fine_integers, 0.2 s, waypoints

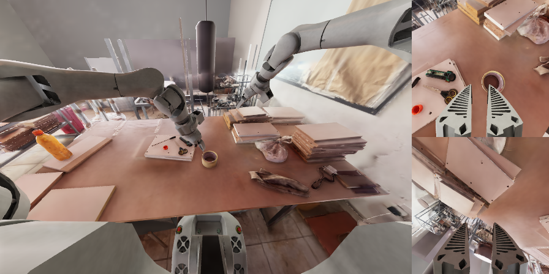R 628 -214 259, 61 11 -78, -56 76 -33, 74. L 359 62 118, 31 -23 -92, -59 -80 0, 46. Base. Camera -107 25 566, 78 0 -63, 0 -100 0
62785,-21433,25901,-8983,23080,-1682,7377,35936,6237,11808,28163,-9284,5622,4596,0,0,0

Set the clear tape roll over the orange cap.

62784,-21432,25901,-8964,23108,-1692,7508,35337,6190,10591,28331,-9298,5383,4786,-14,6,-3
